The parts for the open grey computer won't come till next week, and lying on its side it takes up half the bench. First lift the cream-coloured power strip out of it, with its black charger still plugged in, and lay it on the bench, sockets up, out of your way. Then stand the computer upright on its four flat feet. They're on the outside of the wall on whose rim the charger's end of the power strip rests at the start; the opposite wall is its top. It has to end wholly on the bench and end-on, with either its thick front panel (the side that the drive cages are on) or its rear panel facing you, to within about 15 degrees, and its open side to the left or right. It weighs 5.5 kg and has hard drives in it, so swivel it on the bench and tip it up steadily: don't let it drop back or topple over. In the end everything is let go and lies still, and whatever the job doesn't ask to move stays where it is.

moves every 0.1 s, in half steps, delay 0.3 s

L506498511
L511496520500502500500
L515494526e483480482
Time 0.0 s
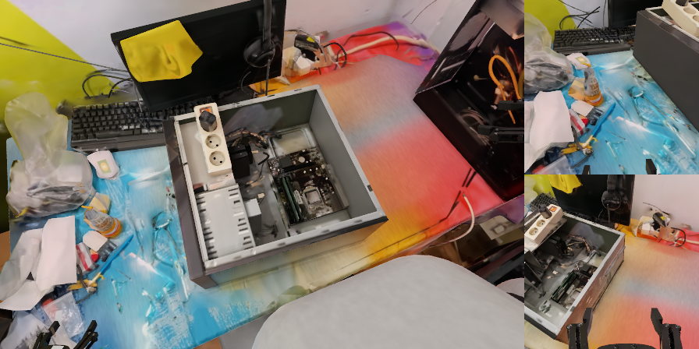C563 R605605331442558557572503569070e649615230 L410669250501557582600499499070e479642155

L515492526500504500500e479472476
L521498522498506499500
L519496523
L516494524501504498500
L515494526e480488492
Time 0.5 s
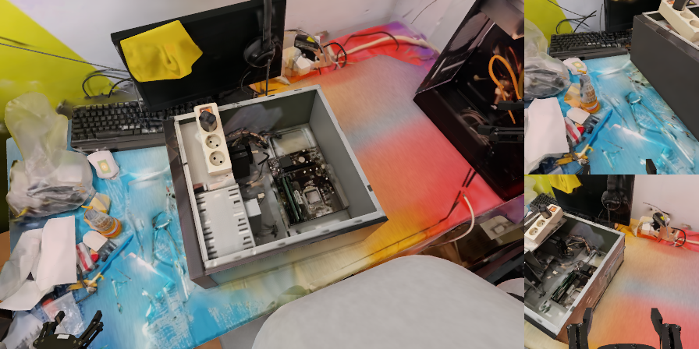C563 R605605331442558557572503569070e649615230 L412668256502556583600500497070e477640153

L515494528502504501500e480486490
L519498523
L518494525500504500500
L517492527
L515492526501504498500
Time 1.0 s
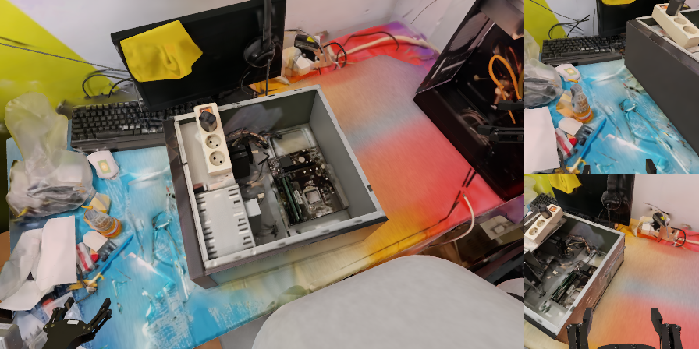C563 R605605331442558557572503569070e649615230 L416667262505555583600499495070e474638152

L515494526
L515492526502504501500
L517492527
L515494526500504500500
L515492526
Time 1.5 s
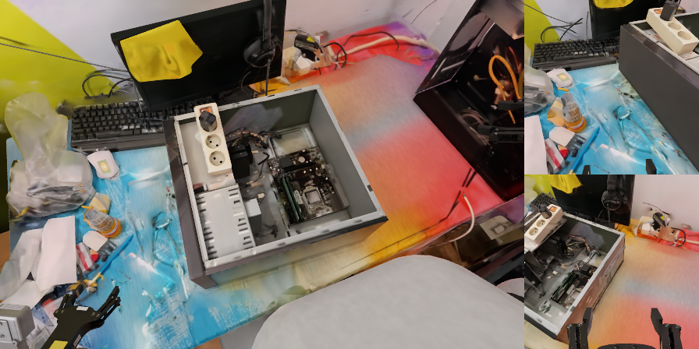C563 R605605331442558557572503569070e649615230 L420665268507555583600498492070e471640154

L515492528502504501500
L517492527
L515494526500504500500
L515492526
L515492528502504501500
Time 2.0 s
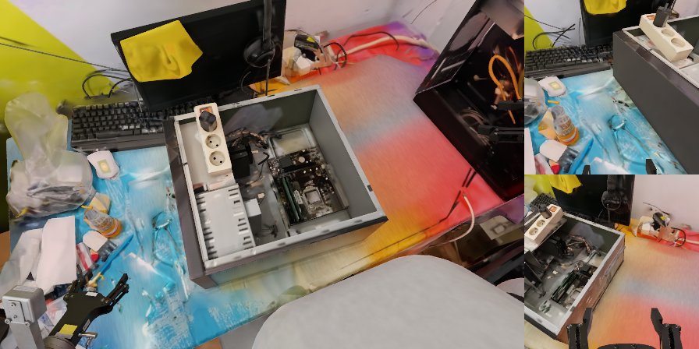C563 R605605331442558557572503569070e649615230 L424663274510554583599498490070e468641156

L515492526
L513494525500504500500
L515492526
L515492526502504501500
L515492526
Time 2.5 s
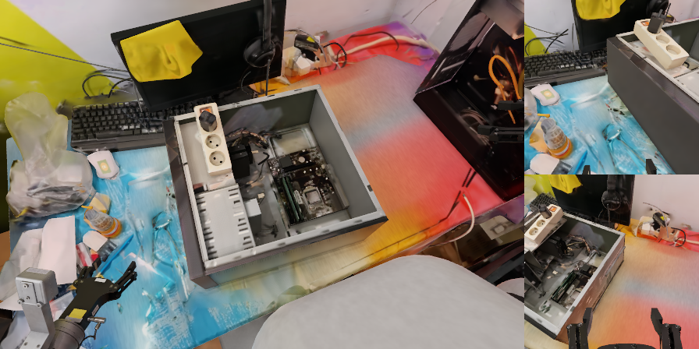C563 R605605331442558557572503569070e649615230 L428662280512554583599498487070e465643159

L515494526500504500500
L515492526
L515492528502504501500
L515492526
L515494526
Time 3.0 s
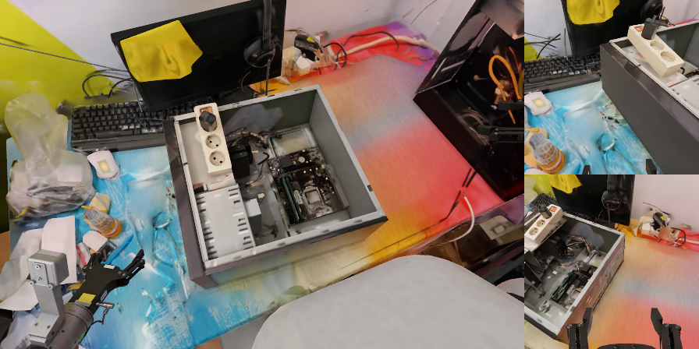C563 R605605331442558557572503569070e649615230 L431660286515553583599498484070e461645162

L515492526501504498500
L515490526
L513492525
L515494526502504501500
L517492527
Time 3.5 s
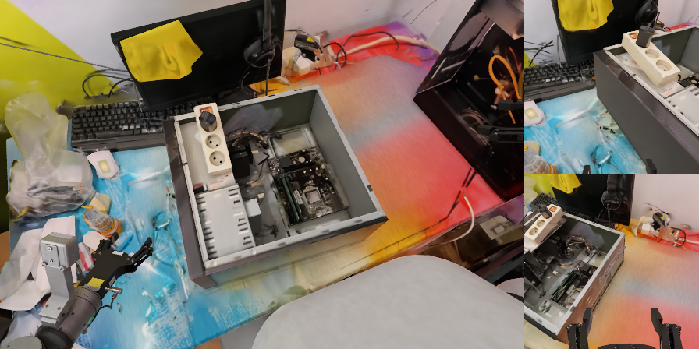C563 R605605331442558557572503569070e649615230 L435659293517553583598497482070e458647167

L513494525
L515492526500504500500
L515492526e481502520
L513492527
L515494526502502501500
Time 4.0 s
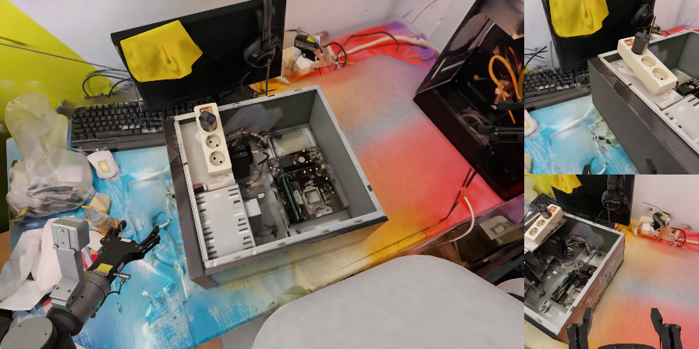C563 R605605331442558557572503569070e649615230 L439657299519552583598497480070e455649172

L515492526
L513494525503500499500
L515494526
L515494526501496498500
L515492526
